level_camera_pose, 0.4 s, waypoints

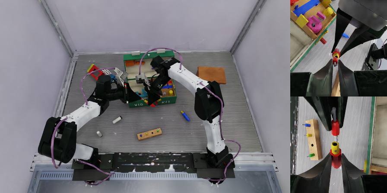R 2 822 441, -65 65 -38, -14 40 91, 16. L -54 785 449, 88 30 36, 47 -66 -59, 8. Camera 955, -2 87 50, 100 2 0
R501705360435565462486540591016 L486696362588530536547434441008

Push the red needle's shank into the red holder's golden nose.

R500705360434565462487540591000 L488697362588531535546434441000
